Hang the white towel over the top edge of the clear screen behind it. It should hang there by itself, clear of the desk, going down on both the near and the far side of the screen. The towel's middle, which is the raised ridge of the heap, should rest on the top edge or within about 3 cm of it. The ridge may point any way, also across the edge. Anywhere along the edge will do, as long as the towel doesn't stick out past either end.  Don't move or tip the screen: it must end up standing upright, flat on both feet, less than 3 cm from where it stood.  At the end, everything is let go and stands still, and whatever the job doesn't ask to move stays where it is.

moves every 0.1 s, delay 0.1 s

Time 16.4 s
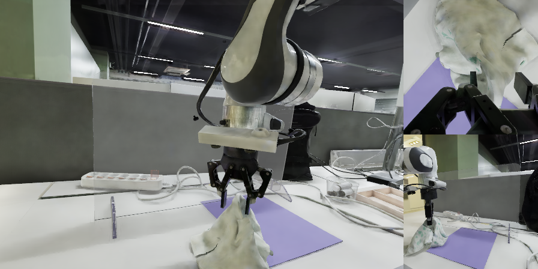C506 R521555355500600500408500540051e563400296

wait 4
R500499499500500500460
R500499499500500500460
R500499499500500500460
R501499499500500500461
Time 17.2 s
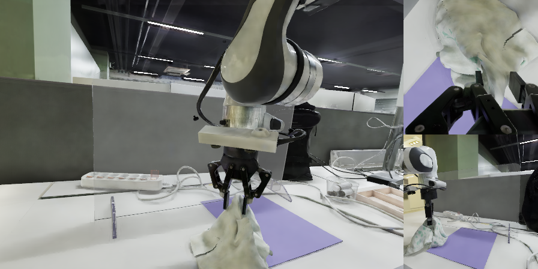C506 R521555355500600500408500540036e563400296

R501499500500500500467
R501499500500500500467
R501499500500500500467
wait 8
R500486499
R500473499
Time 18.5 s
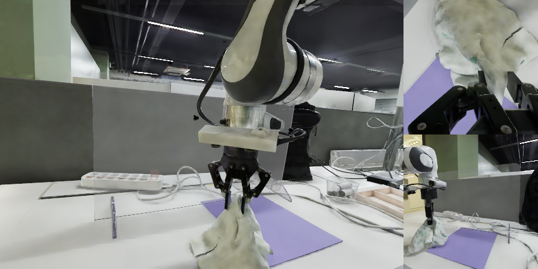C506 R521554355499600500408500540033e563400295

R499451501
R498434503
R497433505500506500490
R496439506501514500490
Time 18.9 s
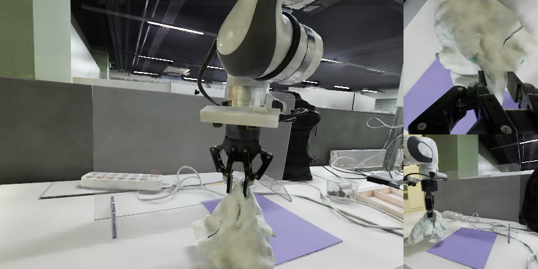C506 R522543356500600499409500542033e566397286

R495442509500520500490
R494442511500525499490
R492439515500527499490
R492436518500528500490
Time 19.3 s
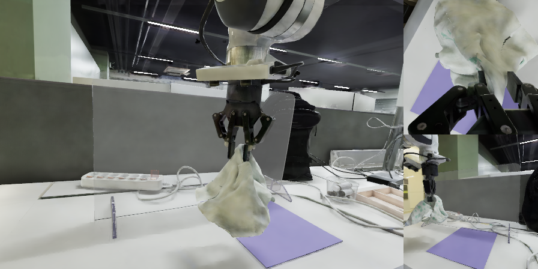C506 R521524358499600500419500558032e571394272

R493435520500528500490
R494435520499528500490
R494436521499529499490
R494436521499529499490
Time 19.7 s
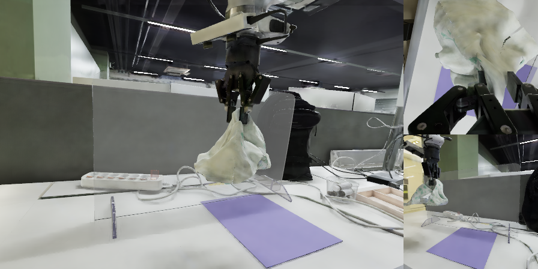C506 R519504362499600500438499578032e573394264

R493437522499529499490
R493437522499529499490
R493437523499529499490
R493437524499529499490
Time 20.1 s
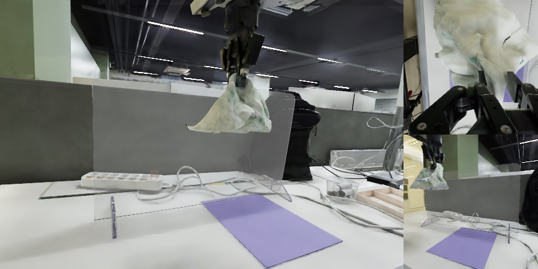C506 R518484366499600500462499593032e573394261

R493440525499529499490
R493442526499529499490
R493453526499529499490
R493463526498529499490
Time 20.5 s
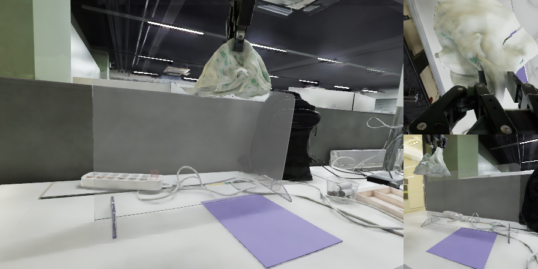C506 R516464369498600501489499599032e573394262

R493466529498526499490
R492464532498523499490
R490467537498519498490
R489472541499516498490
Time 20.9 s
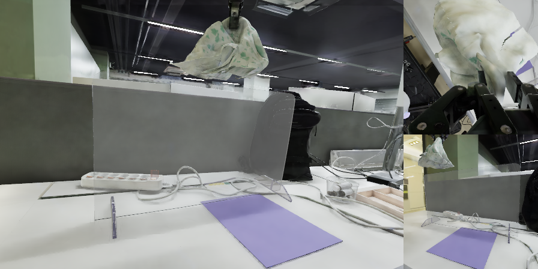C506 R514452372497600501513500599032e571394266

R492485536499511498490
R496495530499507498490
R500501524499504497490
R502502520500503497490
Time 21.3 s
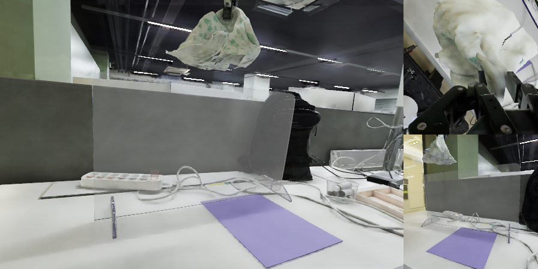C506 R511446377497600500522501598032e570394273

R502502517500503497490
R502502516500503497490
R501502514
R500502510
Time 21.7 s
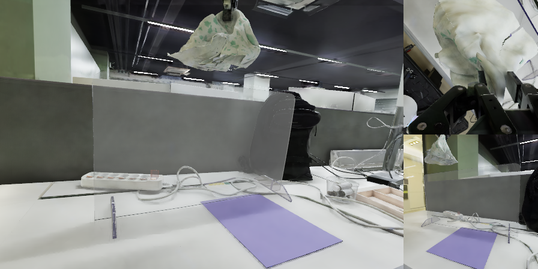C506 R512446380499600500524500597032e569394276

R500502506
hold
hold
R500499497
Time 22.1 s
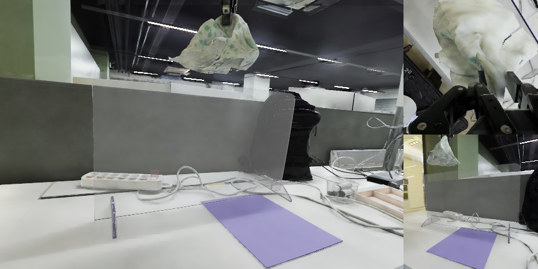C506 R512447382500600499525501597032e568395279

R500499497
R501500497
R502500498
R502500498
R502500498
R502500498
R502501498
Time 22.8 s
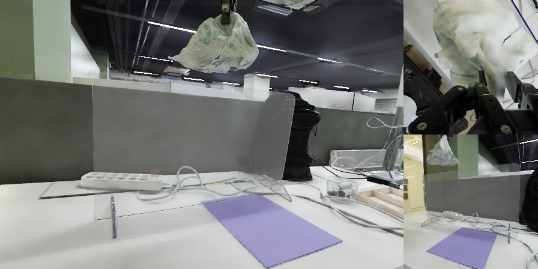C506 R511447382500600499525501597032e568395279

R502501499
R502502499
R501502499
R501502500
hold
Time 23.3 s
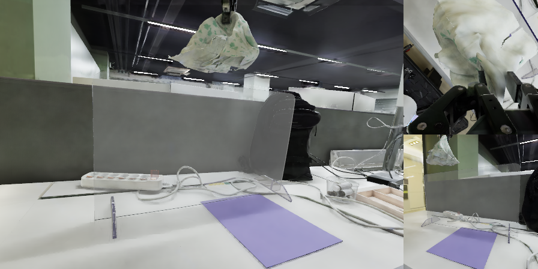C506 R512447382500600499525501597032e568395278

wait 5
R493500512
R488500523502500500490
R481500536
R474500545503500500490
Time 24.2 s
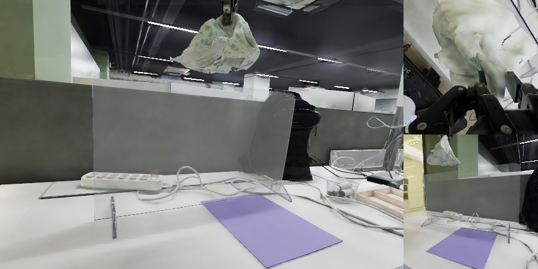C506 R512447384501600501525499597032e568395280

R473501543
R470502545
R469502548501501501490
R473500540
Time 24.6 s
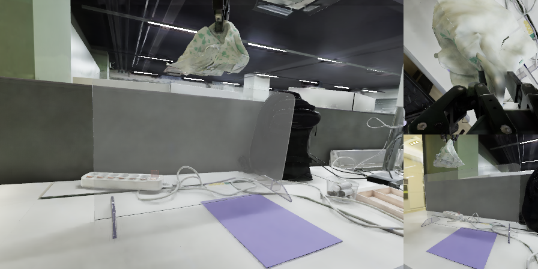C506 R507447394502600504524496597032e566397289

R477507532
R481513525
R485519517
R488523512
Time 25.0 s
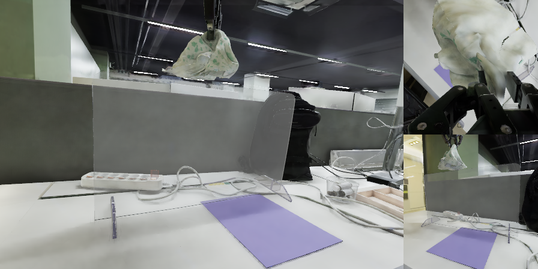C506 R503450402501600505525495597032e564401298

R490526509
R492529506
R493531503
R495533502
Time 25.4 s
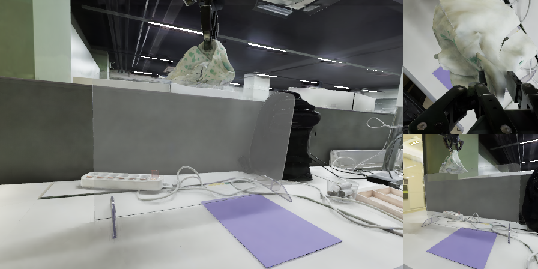C506 R501456404500600504525496597032e563402300

R497539502
R498540503
R498534504
R498527505
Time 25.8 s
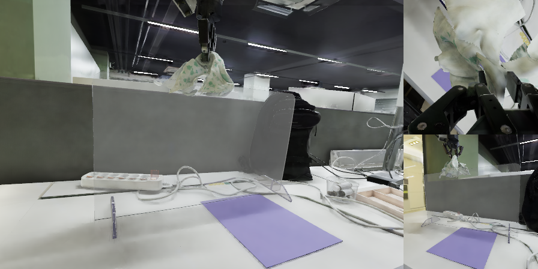C506 R500465404501600504524496597032e563402300

R498520505
R498517505
R498515505
R498515504
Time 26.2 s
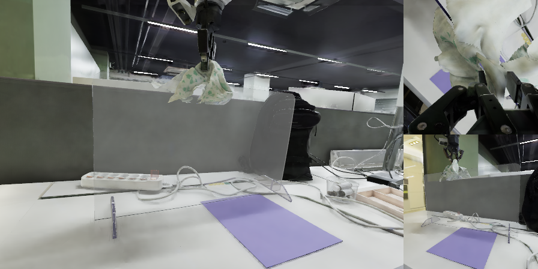C506 R500471405501600504524496597032e563402300

R498517504
R497517504
R497517503
R497515502
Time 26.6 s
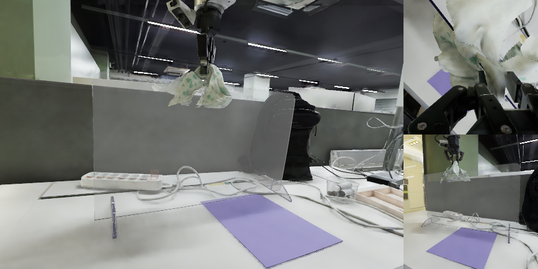C506 R500473406500600505524495597032e563402301

R498511501
R498508501
R498507500
R498507500
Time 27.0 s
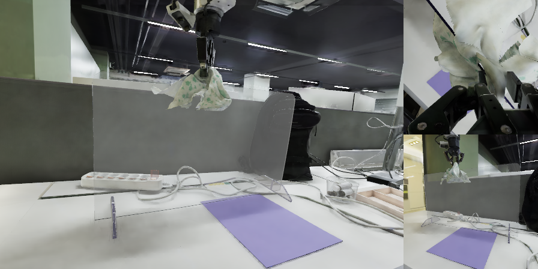C506 R500475406500600505524495597032e563402301

R498507500
R498506500
R498505500
R498503499
R499502499
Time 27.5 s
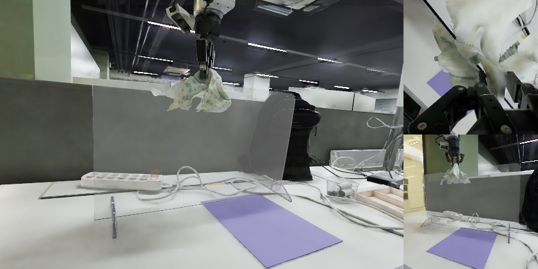C506 R500476407500600504525496597032e563403302

hold
hold
R499501499500500500532
R499501499500500500532
R499501499500500500532
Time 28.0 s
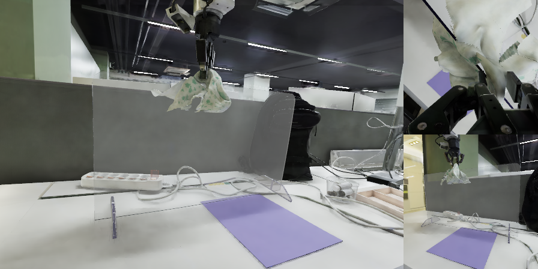C506 R499477406501600504525496597036e563403302

R499499500501499500524
R500495502501499500516
R501494503502499501507
R501494503
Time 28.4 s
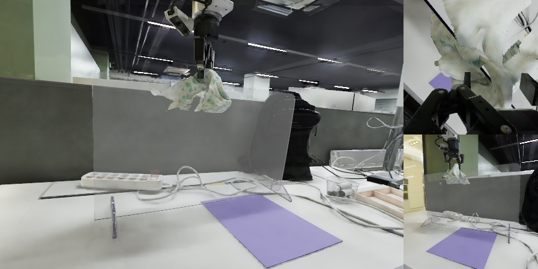C506 R499478406501600503526497597064e563403302

R501494503
R502495502
R502496501
R502498501
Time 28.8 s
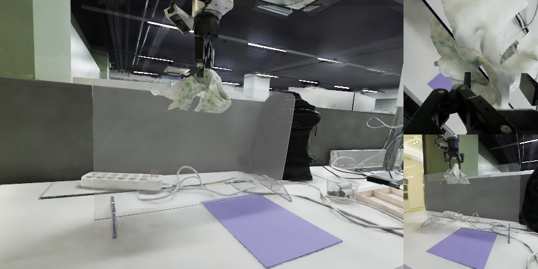C506 R499477406500600505526495597064e563403302

R502500501
R502502500
R501490500
R500479499
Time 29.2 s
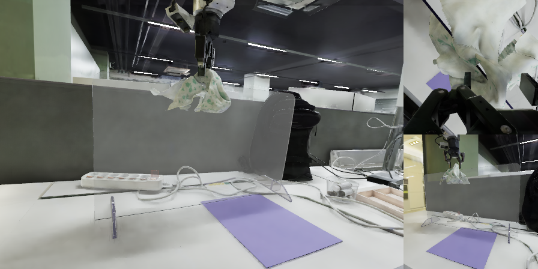C506 R499476407500600505525495597064e563402301

R501459497
R502444493
R510442477
R516448463
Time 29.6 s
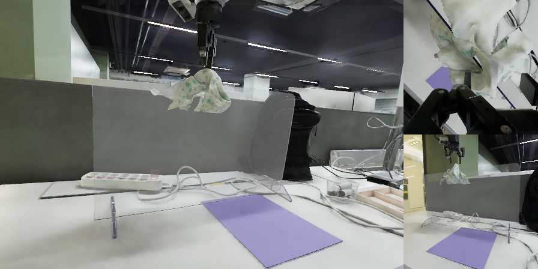C506 R500466406500600507525493597064e563401299

R517464457497501500500
R516478458496501500500
R514491463496501501500
R512498468496500501500
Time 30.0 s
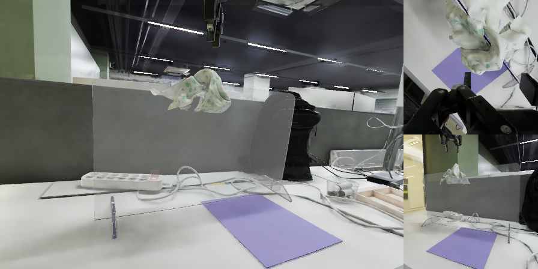C506 R505453398501600508525492597064e565398291

R510501473496500501500
R507501479497500501500
R505501482497500501500
R504500483497501502500
